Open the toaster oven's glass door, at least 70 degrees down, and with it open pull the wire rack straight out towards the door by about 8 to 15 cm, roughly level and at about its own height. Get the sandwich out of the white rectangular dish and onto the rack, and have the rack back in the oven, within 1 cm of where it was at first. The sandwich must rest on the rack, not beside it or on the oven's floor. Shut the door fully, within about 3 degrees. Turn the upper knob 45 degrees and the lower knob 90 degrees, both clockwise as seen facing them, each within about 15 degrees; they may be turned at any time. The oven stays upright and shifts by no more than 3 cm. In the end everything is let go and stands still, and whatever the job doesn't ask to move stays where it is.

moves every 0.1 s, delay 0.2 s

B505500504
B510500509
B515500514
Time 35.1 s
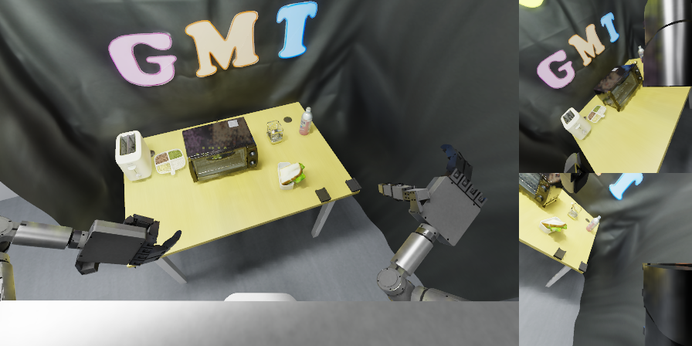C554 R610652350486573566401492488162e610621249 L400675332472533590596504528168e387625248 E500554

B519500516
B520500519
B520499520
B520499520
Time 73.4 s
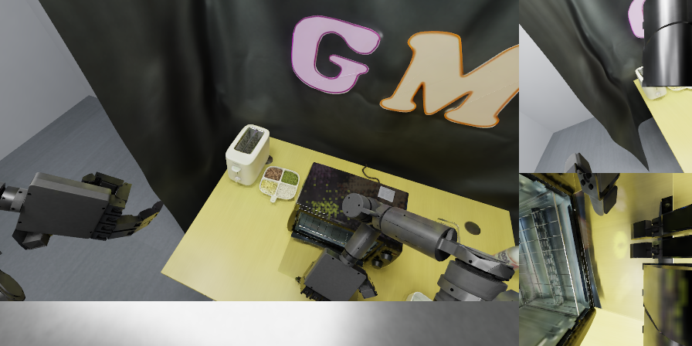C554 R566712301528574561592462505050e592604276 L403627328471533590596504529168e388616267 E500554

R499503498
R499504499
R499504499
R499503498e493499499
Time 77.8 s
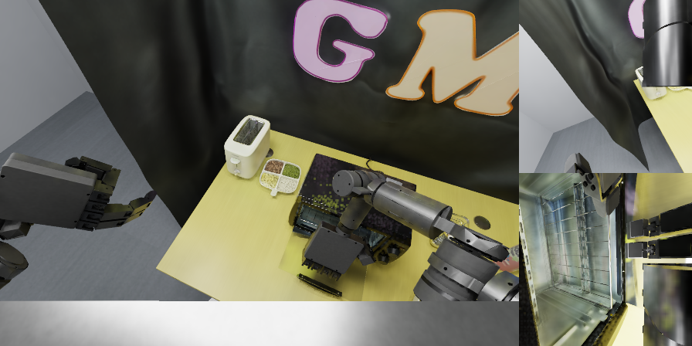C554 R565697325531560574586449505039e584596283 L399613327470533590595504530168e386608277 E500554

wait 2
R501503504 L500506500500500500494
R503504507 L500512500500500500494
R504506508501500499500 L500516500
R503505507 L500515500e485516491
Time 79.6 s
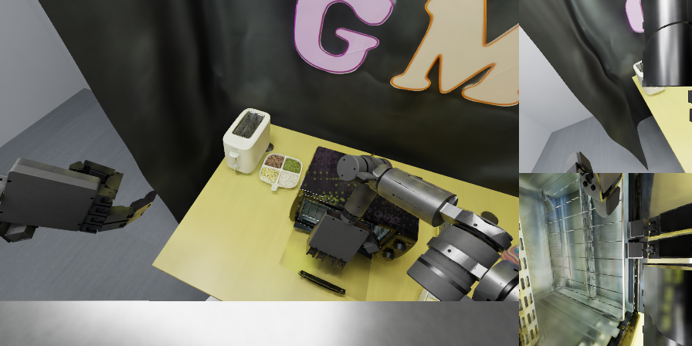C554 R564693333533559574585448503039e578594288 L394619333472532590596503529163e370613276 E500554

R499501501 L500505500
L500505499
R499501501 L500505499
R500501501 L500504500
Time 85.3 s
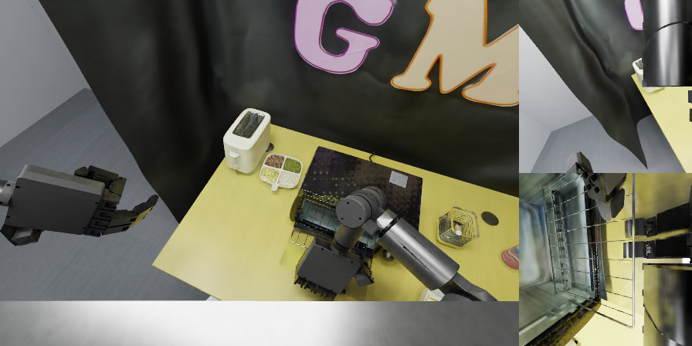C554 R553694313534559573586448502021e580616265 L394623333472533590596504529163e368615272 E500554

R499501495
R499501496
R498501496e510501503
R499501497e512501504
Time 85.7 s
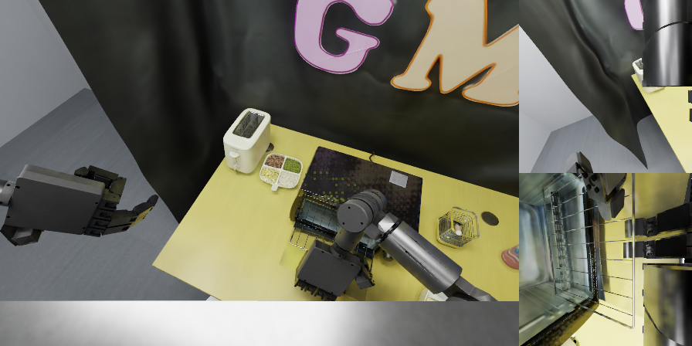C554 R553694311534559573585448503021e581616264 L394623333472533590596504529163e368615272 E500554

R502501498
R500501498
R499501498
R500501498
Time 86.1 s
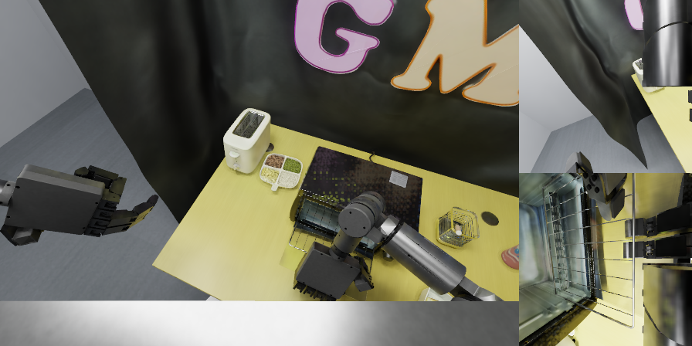C554 R552694310534559573585448503021e584617265 L394623333472533590596504529163e368615272 E500554

R500501497e509500504
R500501497e510500505
R502501499
R500500499
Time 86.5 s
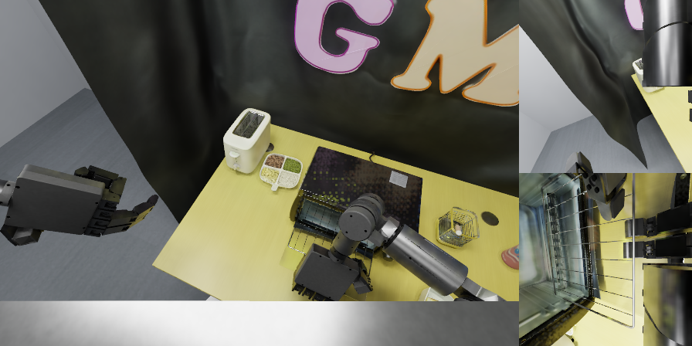C554 R551694308534559573586448503021e585617265 L394623333472533590596504529163e368615272 E500554

R500500498
R500501498
R499501498e506500503
R499501498e507499504
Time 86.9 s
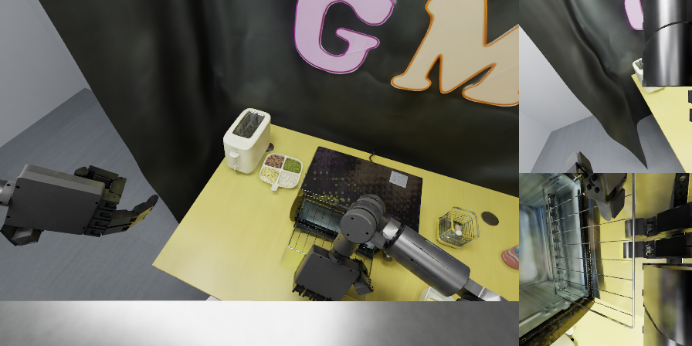C554 R551694308534559573585448503021e587617265 L394623333472533590596504529163e368615272 E500554

hold
R502501500500500499526
R501500500500500499526
R500500501500500500511
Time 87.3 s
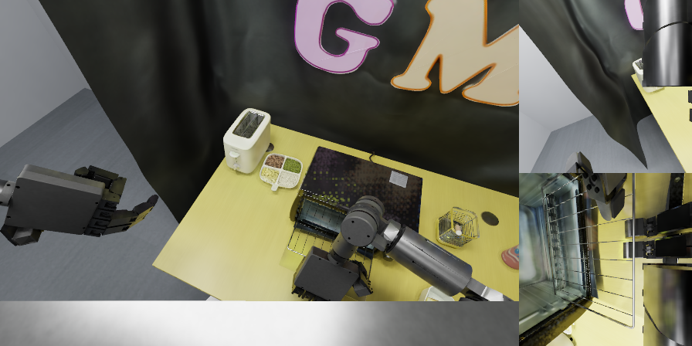C554 R551694307534559573585448503027e588617266 L394623333472533590596504529163e368615272 E500554

hold
hold
hold
hold
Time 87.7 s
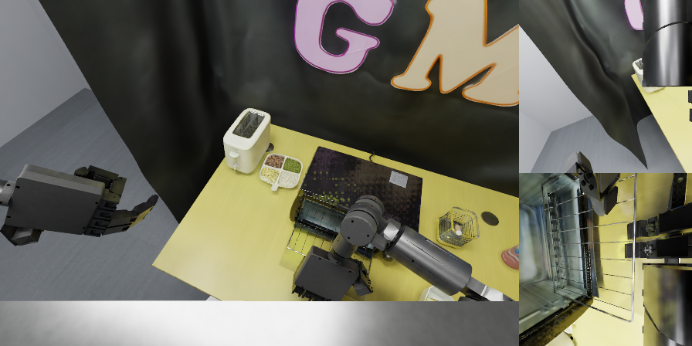C554 R551694308533559574585448503046e588617266 L394623333472533590596504529163e368615272 E500554

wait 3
R498501494
R496501489
R495501487
R495501487
R494501486
R494501486e505503495
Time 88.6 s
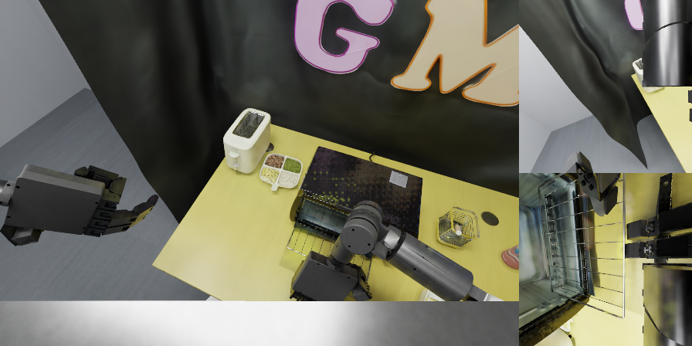C554 R549694304533559574585448503045e588618263 L394623333472533590596504529163e368615272 E500554

R494501487e506503496
R497498489502502501506
R497495488503504503506
R497494487502504503500
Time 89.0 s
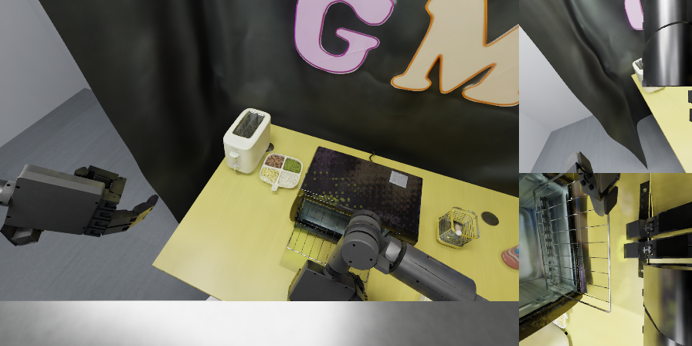C554 R547694298534558574586448502047e589619260 L394623333472533590596504529163e368615272 E500554

R497494488502504503500
R497495492502503503500
R500493495503504504504
R502489497505507505500
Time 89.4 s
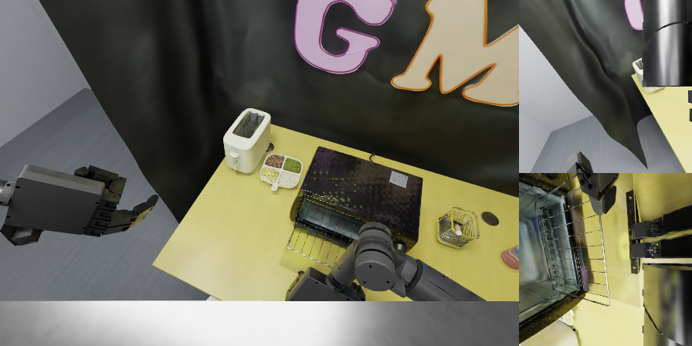C554 R545691293535558574588452496053e592622253 L394623333472533590596504529163e368615272 E500554

R502487497505508506500
R501492498503505505500
R502492498503505505500
R502489498505507505500
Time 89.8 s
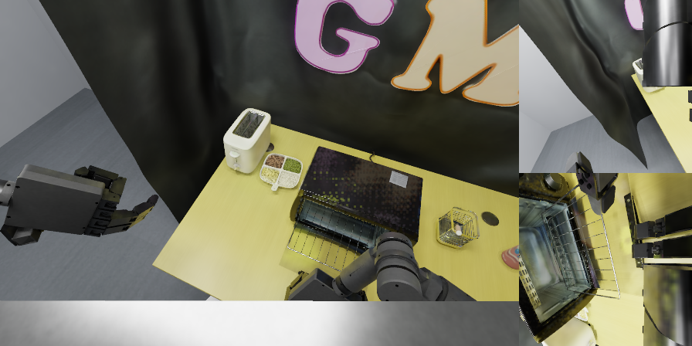C554 R545686292537556574590460485057e596624245 L394623333472533590596504528163e368615272 E500554

R502488497506508506500
R502492497503505504500
R503492497503505504508
R502488499505507506508
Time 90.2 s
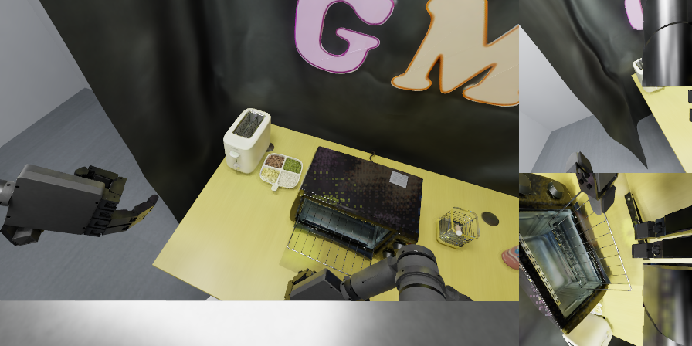C554 R545682291540554574591468474057e600624237 L394623333472533590596504529163e368615272 E500554

R502488497505508507500
R502492498503506504500
R502492497503506504500
R502489498505507506500
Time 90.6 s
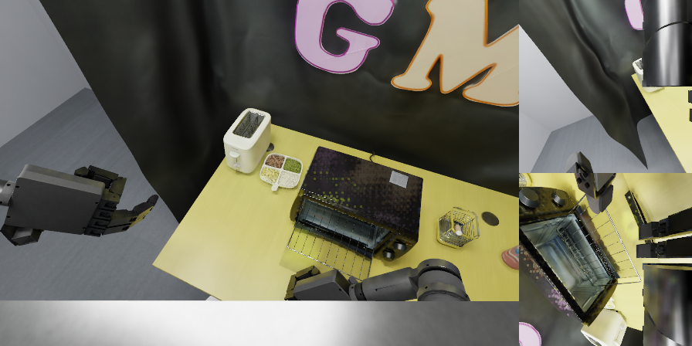C554 R546677291543552574590478463066e602624229 L394623333472533590596504529163e368615272 E500554

R503488496505508507500
R502493497503505504500
R505495496503507505508
R508493496505511508508
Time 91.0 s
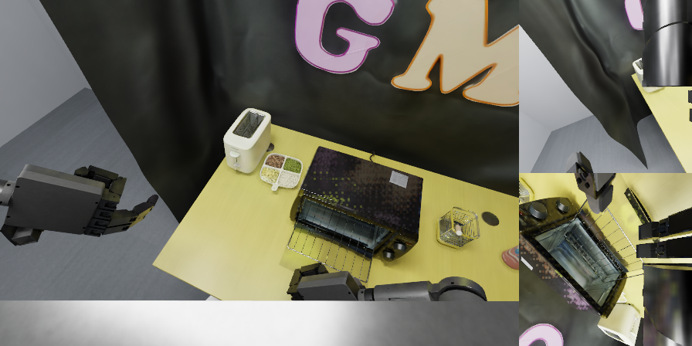C554 R547672290546551573587488453066e605622219 L394623333472533590596504529163e368615272 E500554

R508495495503508506500
R510499495502508505500
R513500496503511507500
R512502495502509506500
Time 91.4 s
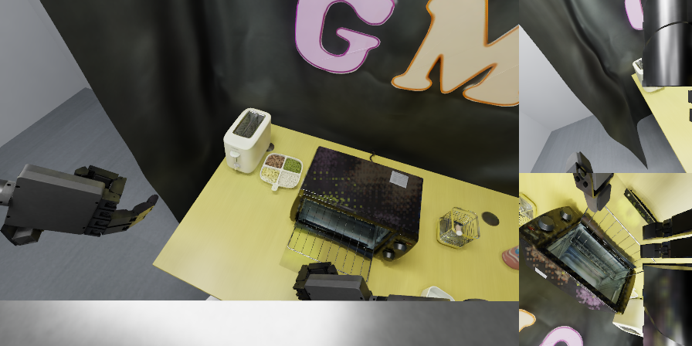C554 R549669289550551570582499442074e607618209 L394623333472533590596504529163e368615272 E500554

R513502495502509505507
R514502496502511507507
R513503495501510507500
R514502495502510506500
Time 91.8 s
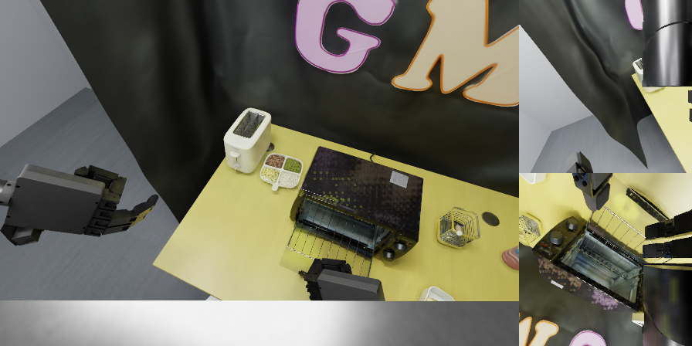C554 R554669288555554564571510431080e610611198 L394623333472533590596504529163e368615272 E500554

R514502495502510506500
R513503494501509506500
R514503495501510505508
R515502495501511505508
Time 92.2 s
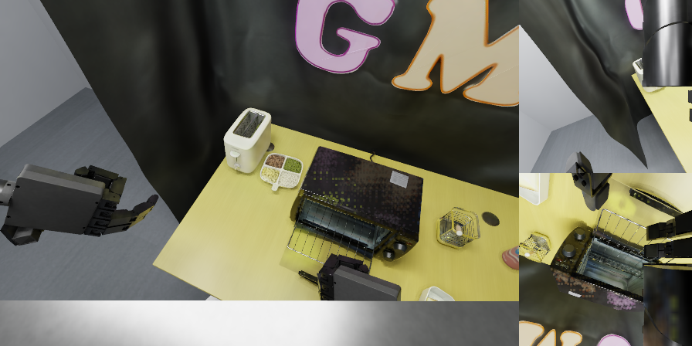C554 R560669287558557557559519421082e612605191 L394623333472533590596504529163e368615272 E500554

R514502495501511506500
R514502495501511505504
R514502495500510504500
R514502495500510504500
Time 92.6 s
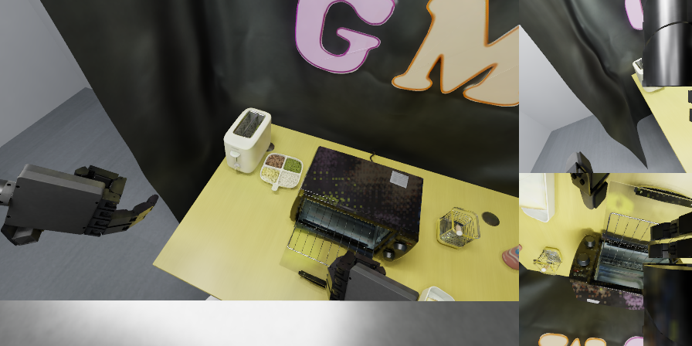C554 R566669285562561549543526413092e614599186 L394623333472533590596504529163e368615272 E500554

R509502497500507502500
R509502496499507502505
R512501497499510504505
R514502496499511504500
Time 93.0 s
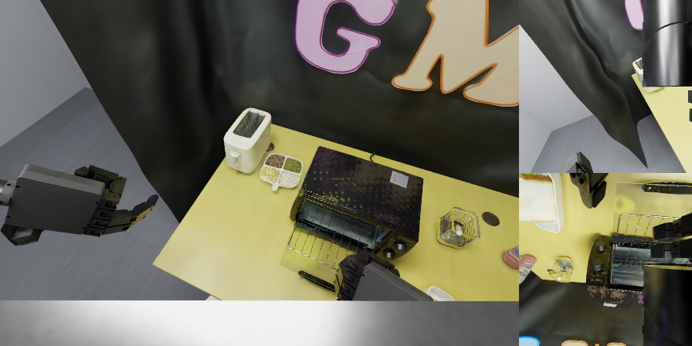C554 R571669284565564541530527409096e614595183 L394623333472533590596504529163e368615272 E500554

R509502497500507502500
R509502497500507502500
R512502496499510502500
R514501496499511502500
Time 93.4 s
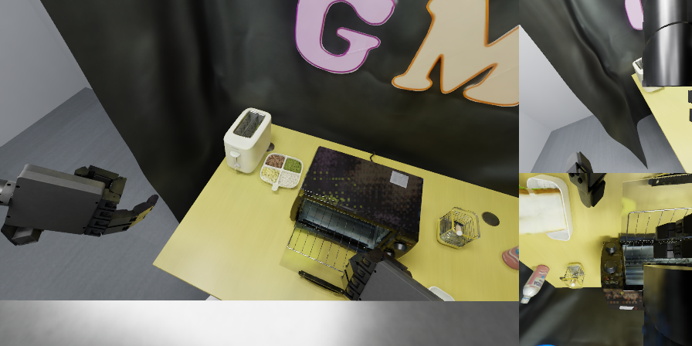C554 R575669283567567532517528406100e612592180 L394623333472533590596504529163e368615272 E500554

R510501497499508502500
R510501497499508501509
R512501497499510501509
R513502496499511501500
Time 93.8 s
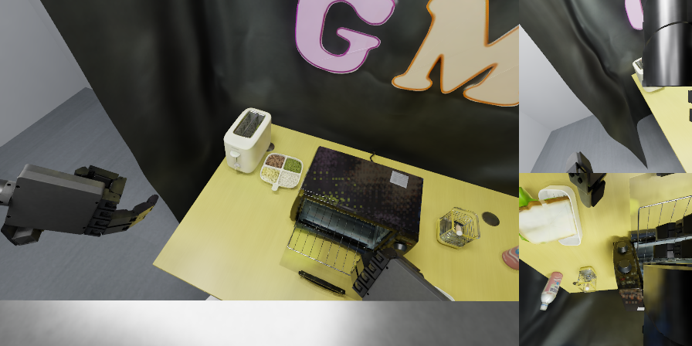C554 R580669281569569522503527404103e607590178 L394623333472533590596504528163e368615272 E500554

R510501497499508500500
R510501497499508500505
R512502496499510500505
R514502496498511499500
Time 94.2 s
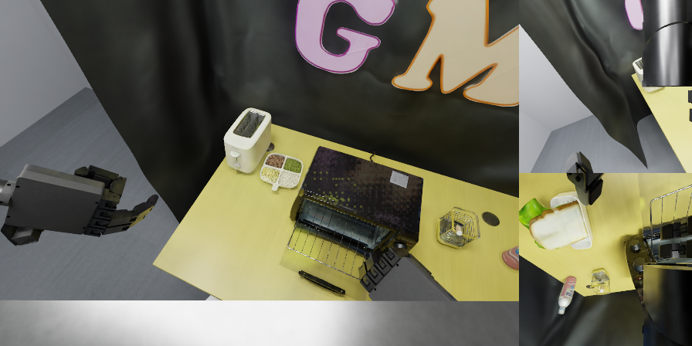C554 R585670280570570511490526404111e600588176 L394623333472533590596504528163e368615272 E500554

R510501497498509499500e474496499
R509501497499509499500
R512502496499511499500
R513502496498512499500
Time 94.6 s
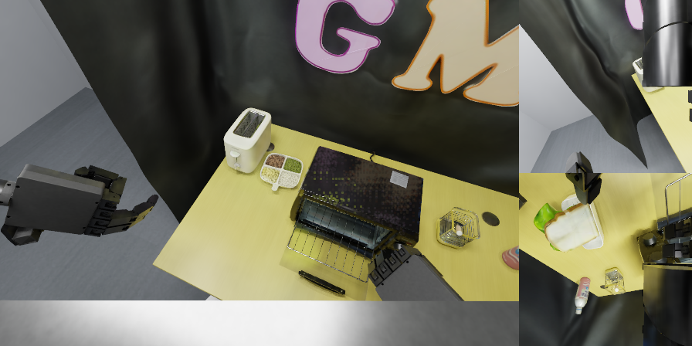C554 R590670279572569500477525406115e589586176 L394623333472533590596504529163e368615272 E500554

R508501497499508499500
R508502498500509498508
R512504496499512496508
R510504496499511497500
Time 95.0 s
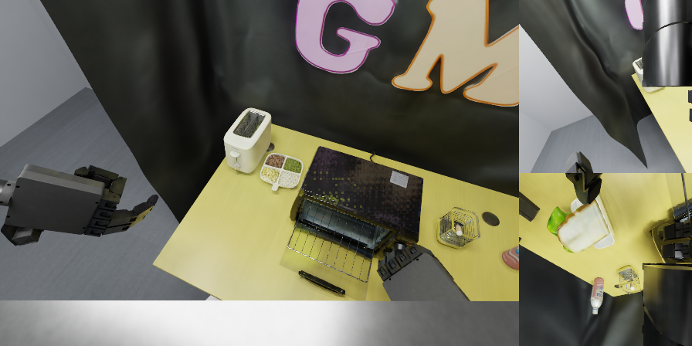C554 R595670277573567488464524410117e579584177 L394623333472533590596504529163e368615272 E500554

R507506497500512496500
R508507497500514494500
R504506498500510497500
R503505498500509496506
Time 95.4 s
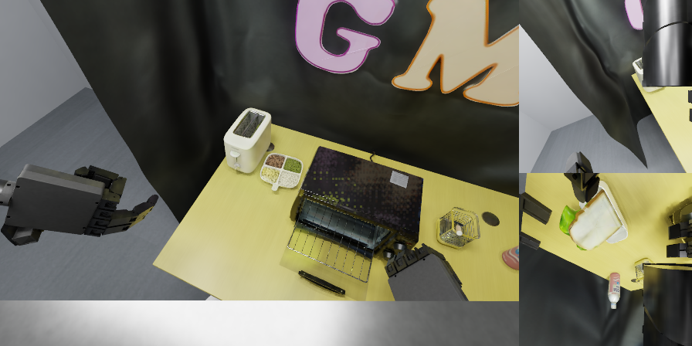C554 R600671275575561475450527418123e573586180 L394623333472533590596504529163e368615272 E500554

R505506498500510494506
R504506499500509495500
R502504500501505497500
R501504500501505497500
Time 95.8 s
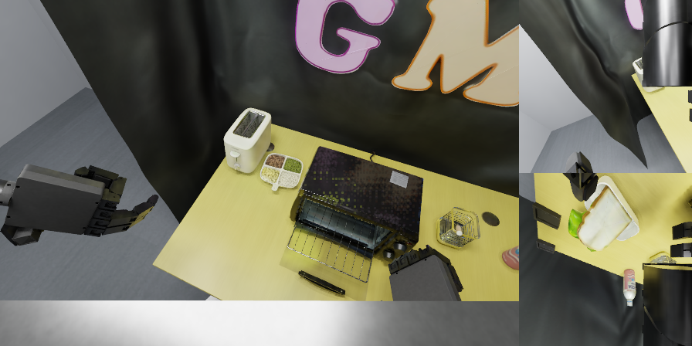C554 R602674274575555463440531426129e573591183 L394623333472533590596504529163e368615272 E500554

R503504499500507496500e507517509
R503504499500507496500e508518510
R503504500500506496500
R502503500500504497500
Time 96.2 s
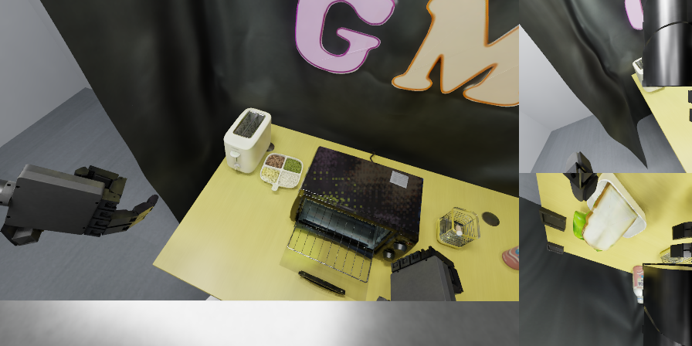C554 R603675273573552456435534432129e574597187 L394623333472533590596504529163e368615272 E500554

R502503500501504498505e508513508
R503503499501505498505e511515509
R502503501500504497500
R502503501500504497500
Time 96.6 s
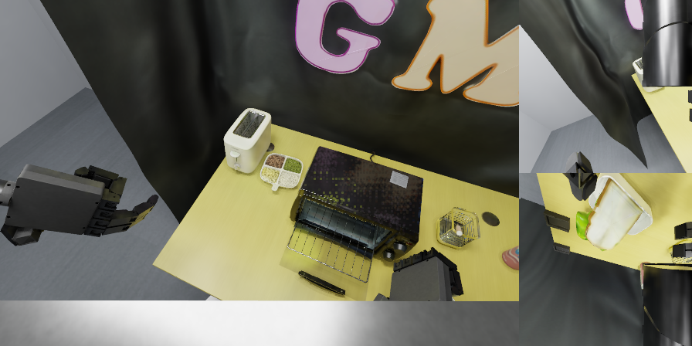C554 R604676273572549450432537437133e576601190 L394623333472533590596504529163e368615272 E500554

R502503500500503498500e508512509
R502502500500503498500e513513508
R502501501501502498500
R501502500501503498500
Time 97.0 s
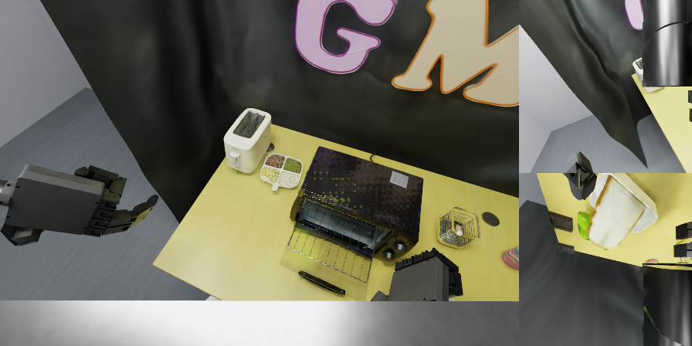C554 R605677272571546446429540441134e577606194 L394623333472533590596504529163e368615272 E500554

R501502499
R501502500500502499500e513512509
R502502500500503499500e516514512
R502501503500502498500
